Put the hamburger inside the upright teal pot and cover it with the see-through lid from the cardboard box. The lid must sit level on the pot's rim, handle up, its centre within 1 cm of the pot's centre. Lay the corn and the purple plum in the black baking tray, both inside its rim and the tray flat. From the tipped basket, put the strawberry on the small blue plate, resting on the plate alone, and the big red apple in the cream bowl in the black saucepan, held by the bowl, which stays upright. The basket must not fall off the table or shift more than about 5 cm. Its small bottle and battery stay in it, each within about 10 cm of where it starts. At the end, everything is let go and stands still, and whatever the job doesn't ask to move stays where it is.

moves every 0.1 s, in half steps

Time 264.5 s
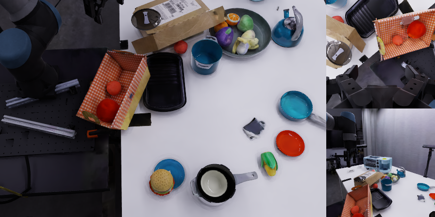C564 R458658402498600503442501419085

R502508492502506499500
R502532470501524494500
R501564438503548489500
R496598408502570485500
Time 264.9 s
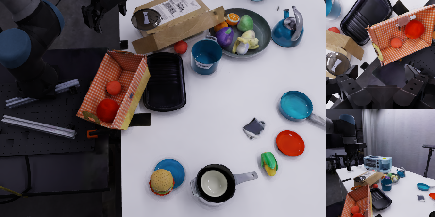C564 R459662397501600503431503427085

R486620388504586481500
R472636380505598478500
R459640382507602477500
R449640393504602476500
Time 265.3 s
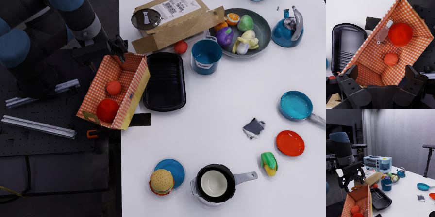C564 R454689373519598500403518486085

R444630410505594478500
R445612431502582480500
R455586450502562485500
R470556471501540490500
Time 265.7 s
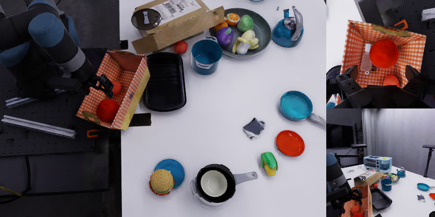C564 R445707360528595489410530532085

R486528490501518494500
R496510500
R500504504
R498504504
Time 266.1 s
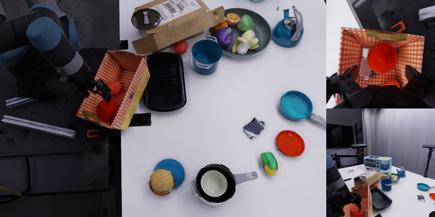C564 R444709359529595487412531536085

R498504504
R498504504
R499504503
hold
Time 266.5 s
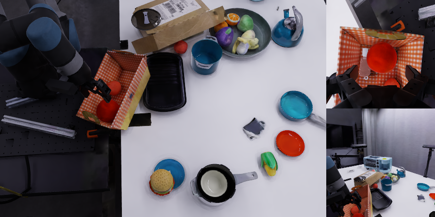C564 R444709360529595488412531537085

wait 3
R504512500500498500500
R508524497
R507524496500496500500
R505524497
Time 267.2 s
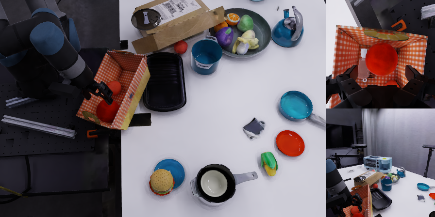C564 R444713359529595488412531536085

R507524496500496500500
R507524496
R507524496
R508526497
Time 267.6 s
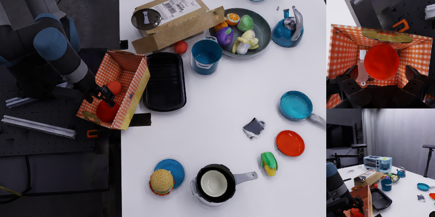C564 R446717359529595489411531534085

R506524499
R508524497
R507526496
R510532496
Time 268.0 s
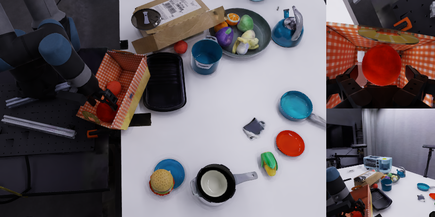C564 R447721358529595489411531534085

R508530497
R506520499
R503512498
R502506499
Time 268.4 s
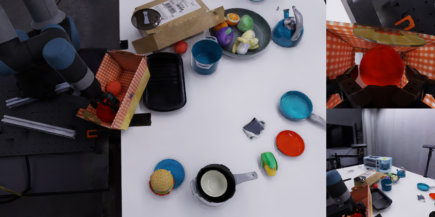C564 R448725358529595489411531534085

R502506499
hold
R499502498500500500460
R499500498500500500460
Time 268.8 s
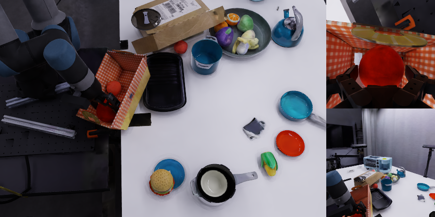C564 R448726358529595489411531534077

R500500500500500500460
R500500500500500500460
R500500500500500500460
R500500500500500500460
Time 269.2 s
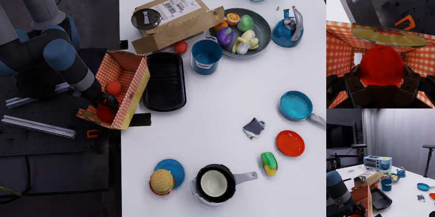C564 R448726358529595489411531534068

R500500500500500500460
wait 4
R492474503
R484450505
R483416506
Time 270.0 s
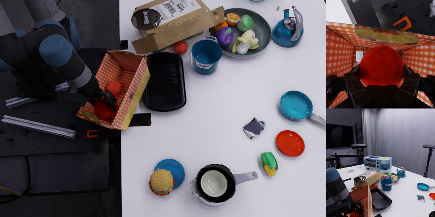C564 R446721359529595489411531534068

R486404504
R493392500
R499392498
R501404497
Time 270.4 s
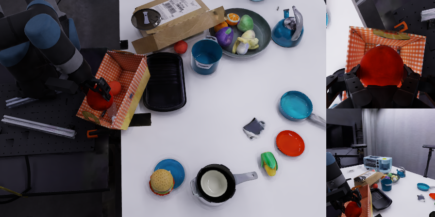C564 R445703359529595489411531534068

R502416499
R501452497
R502476499
hold
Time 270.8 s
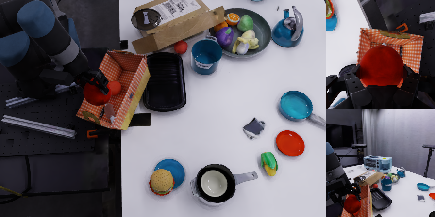C564 R445695359529595489411531534068

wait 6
R502496496501498502490
R509484487499496503490
R521466473500492504490
R532450456501490506490
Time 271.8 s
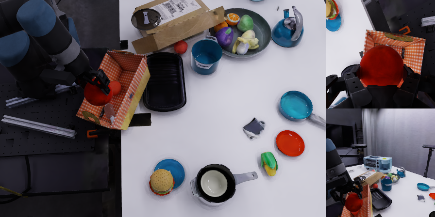C564 R447691357528595489410530532068

R545442441503486508490
R560438427502482511490
R577438416500478512490
R593444404501476513490
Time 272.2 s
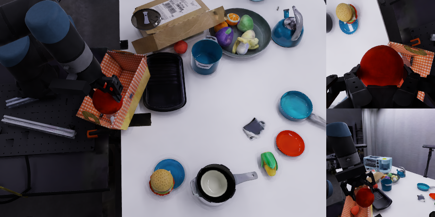C564 R459678342523597493405524521068

R610456398501476513490
R626472392502474515490
R639492394502474515490
R646512399502472515490
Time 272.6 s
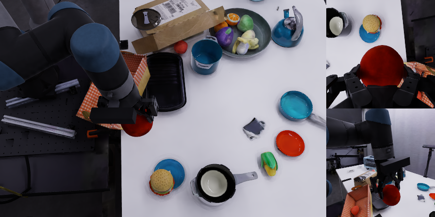C564 R483673322515599497401515506068

R652532407502472515490
R654550418501472513490
R651566431501474513490
R642576444500476512490
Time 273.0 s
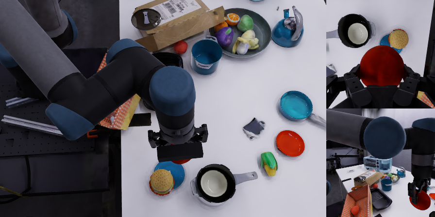C564 R510682308507600500401507489068

R627580458500480512490
R610580471500482512490
R590574481501484509490
R566560489500488507490
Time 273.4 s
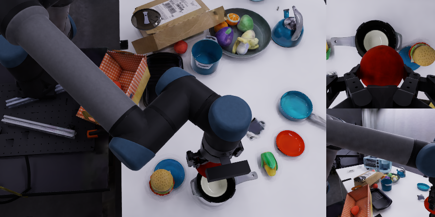C564 R530694302501600500402501478068

R539540494500492504490
R516520499
R503510501
R500506500
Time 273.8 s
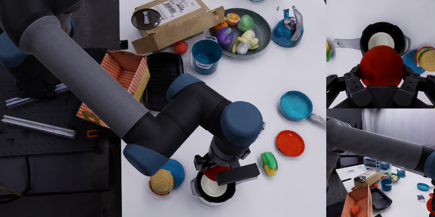C564 R534697302500600500403500476068

R500506500
R500506500
R498506501
R498506501
R498504501
hold
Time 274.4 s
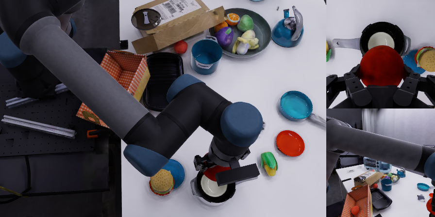C564 R533698302500600500403500475068

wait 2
R504510491
R505516482
R507520474
R505514478
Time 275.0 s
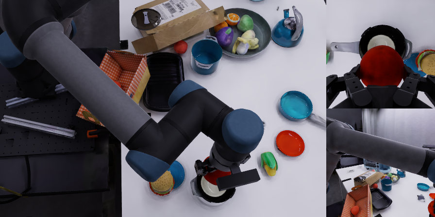C564 R534701299499600501403499475068

R506516480
R506518480
R506518480
R504520483
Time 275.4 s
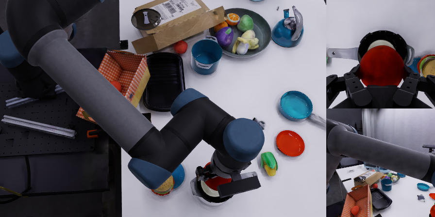C564 R535705296499600501403499475068

R503524486
R503518489
R500520493
R500524496
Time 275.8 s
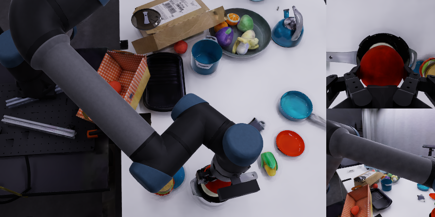C564 R535709295499600500403500475068

R500532496
R500532496
R498526497
R499518498
